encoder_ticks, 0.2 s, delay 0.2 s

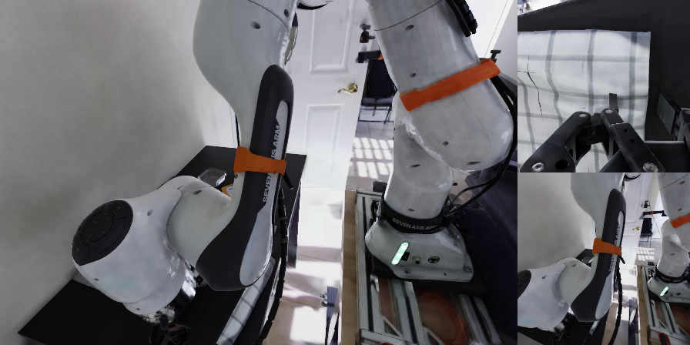R joints 13 29 27 -127 -34 139 79, 379 310 35, -4 -20 -98, 21 96 -20, 45. Camera 175 506 552, 28 -79 -54, -95 -30 -4
2194,2380,2358,597,1658,3626,2949,45

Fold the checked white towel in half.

2194,2376,2361,589,1655,3629,2946,4
